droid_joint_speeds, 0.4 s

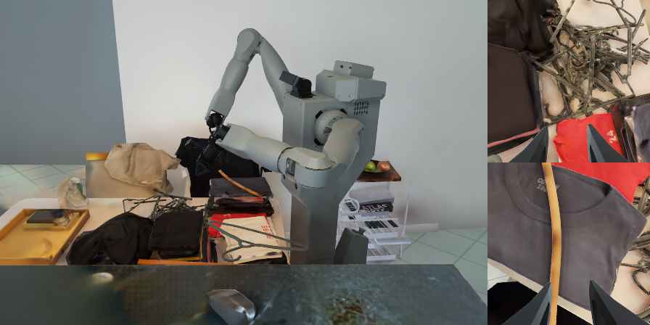R joints 18 -147 17 129 -63 21 34, 353 -286 239, -8 50 -86, 99 15 0, 32. L joints 88 48 -84 -116 139 40 -50, 560 12 324, 39 -43 -81, -52 -83 19, 32. Torso joints -343. Base. Head -6 64. Camera 982 1617 963, -34 -88 -34, -93 36 0

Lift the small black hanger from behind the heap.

[-0.06, 0.04, 0.06, -0.02, -0.01, 0.01, 0.05, 0.63, 0.00, 0.00, 0.00, 0.00, 0.00, 0.00, 0.00, 0.64, 0.000, 0.000, 0.000, 0.000, 0.00, 0.00]
